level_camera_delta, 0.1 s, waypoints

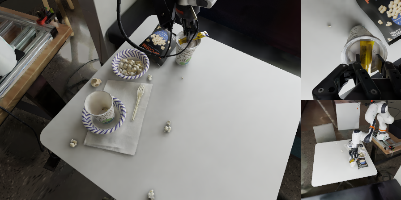R 143 521 533, 19 98 6, -22 -2 97, 35. Camera 653, 1 89 46, 100 -1 0

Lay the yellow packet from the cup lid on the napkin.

R503506500499500497501
